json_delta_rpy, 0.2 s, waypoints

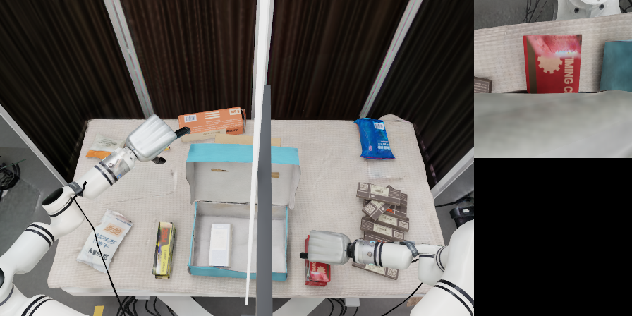R 290 -192 85, -8 1 -100, 8 100 1, 54, tips -20 85 127, -34 129 144, -31 76 88, -43 78 70, -59 76 60. L 500 203 310, 27 -41 -87, 58 -65 49, 87, tips 2 72 139, 15 145 149, 19 75 87, 34 77 76, 49 78 63. Camera -33 17 1200, 49 2 -87, 3 -100 -1

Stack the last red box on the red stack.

{"right": {"position": {"x": -0.1, "y": 0.1, "z": -7.8}, "rotation": {"roll": 0.0, "pitch": 0.1, "yaw": -0.4}, "grip": 0.30, "thumb": {"thumb_x": 0.0, "thumb_y": -0.1, "thumb_z": 0.1}, "index": {"index_x": 0.0, "index_y": 0.2, "index_z": 0.0}, "middle": {"middle_x": 0.0, "middle_y": 0.0, "middle_z": -0.1}}, "left": {"position": {"x": 0.1, "y": 0.1, "z": 0.0}, "grip": 0.86, "thumb": {"thumb_x": 0.0, "thumb_y": 0.1, "thumb_z": 0.0}, "index": {"index_x": 0.1, "index_y": -0.7, "index_z": 0.1}, "middle": {"middle_x": 0.0, "middle_y": 0.0, "middle_z": -0.1}}}
